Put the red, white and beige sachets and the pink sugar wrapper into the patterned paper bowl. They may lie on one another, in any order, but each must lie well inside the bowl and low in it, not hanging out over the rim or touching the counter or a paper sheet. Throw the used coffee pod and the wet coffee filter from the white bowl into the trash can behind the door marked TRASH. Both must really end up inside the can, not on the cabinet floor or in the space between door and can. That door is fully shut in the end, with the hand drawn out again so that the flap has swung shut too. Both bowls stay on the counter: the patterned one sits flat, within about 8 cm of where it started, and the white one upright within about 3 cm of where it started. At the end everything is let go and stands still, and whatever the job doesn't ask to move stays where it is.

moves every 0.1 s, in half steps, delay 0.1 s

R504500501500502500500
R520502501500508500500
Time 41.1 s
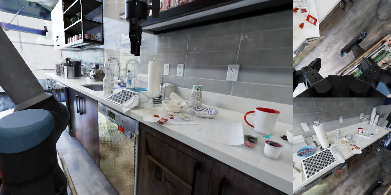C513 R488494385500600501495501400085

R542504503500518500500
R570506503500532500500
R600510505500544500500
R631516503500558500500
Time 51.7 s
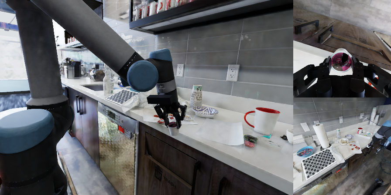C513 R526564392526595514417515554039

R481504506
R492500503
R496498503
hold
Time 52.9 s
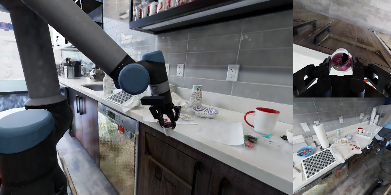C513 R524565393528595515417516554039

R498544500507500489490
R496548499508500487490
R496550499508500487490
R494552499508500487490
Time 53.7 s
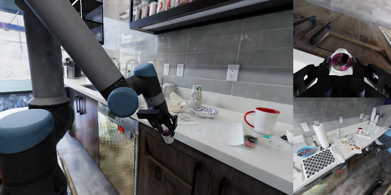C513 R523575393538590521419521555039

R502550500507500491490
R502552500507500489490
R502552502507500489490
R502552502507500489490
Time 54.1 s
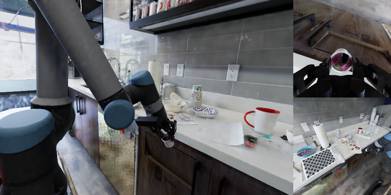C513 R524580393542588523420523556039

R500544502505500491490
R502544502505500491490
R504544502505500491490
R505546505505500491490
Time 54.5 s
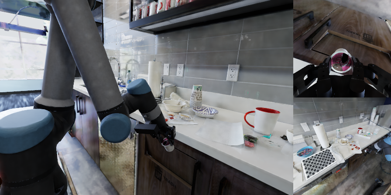C513 R524585393546585525421525556039

R505550505505500491490
R505550505507500491490
R505552505507500491490
R505552505507500491490
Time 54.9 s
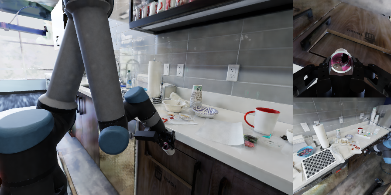C513 R525591394550582527423528557039

R505544505505500491490
R507542507505500491490
R509542507505500491490
R511544509505500491490
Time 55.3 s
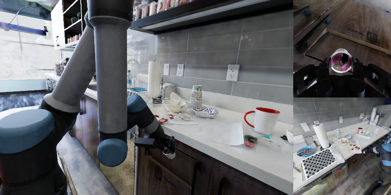C513 R526596395553580529424529558039

R513546512505500491490
R515546512505500491490
R514548514505500491490
R514548514507500491490
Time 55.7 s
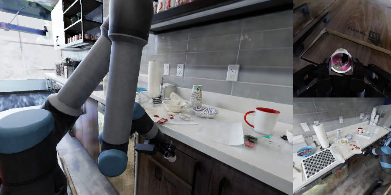C513 R528601396556577531425531558039

R513540512505500493490
R515538512505500493490
R516536514505500493490
R518538516505500491490
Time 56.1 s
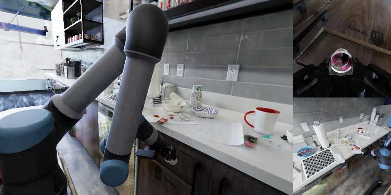C513 R530606397559574532426533559039

R522540519505500491490
R522540519505500491490
R523542521505500491490
R524542519505500491490
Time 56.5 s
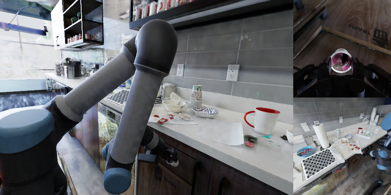C513 R532610400562571534428534560039

R520536517505500493490
R520534517505500491490
R522532519507500489490
R525532521508500487490
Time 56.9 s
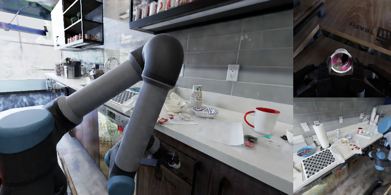C513 R535614402564568535429536561039

R527532524508500487490
R529534524508500485490
R529534524508498485490
R531534524508498485490
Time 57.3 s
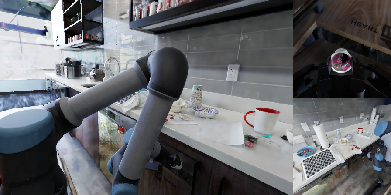C513 R539618404569562537432538562039

R526528519508498487490
R526526519507500489490
R527526522507500491490
R529526524505500491490
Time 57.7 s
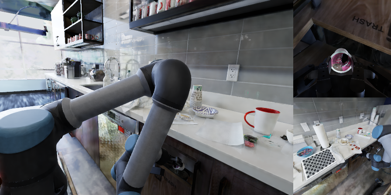C513 R542622407572558539433540563039

R533526524505500491490
R533526524505500491490
R535526525505500491490
R535526525505500491490
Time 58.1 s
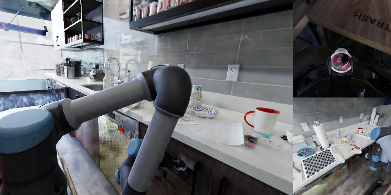C513 R546624409573555540435541564039

R527522522505500493490
R529522522503500494490
R529522522
R533522522502500496490
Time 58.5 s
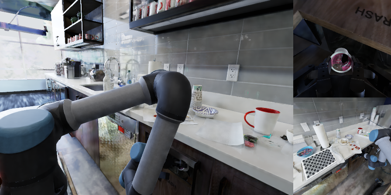C513 R550627412575552541436542565039

R535524523
R535524525502500496490
R535524525502500496490
R535524525503498494490
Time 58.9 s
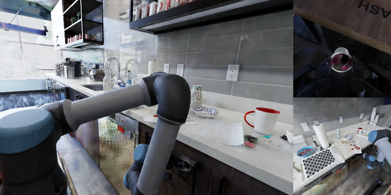C513 R554629415576550541437542565039

R530522520
R530520518
R526518517
R526516517
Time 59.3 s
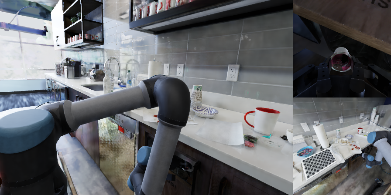C513 R558631417577549542437543565039

R524516515
R522516515
R521514513502500498490
R517514512
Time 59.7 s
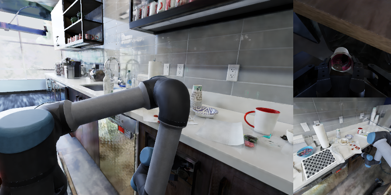C513 R561633419577548542437543565039

R515512510
R515512510
R513510510
R511510507
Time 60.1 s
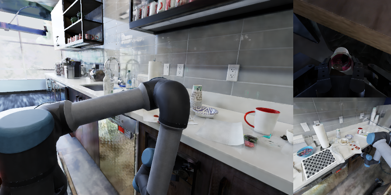C513 R563634420577547543437543565039

R511508507
R509508507
R509508507
R507508505
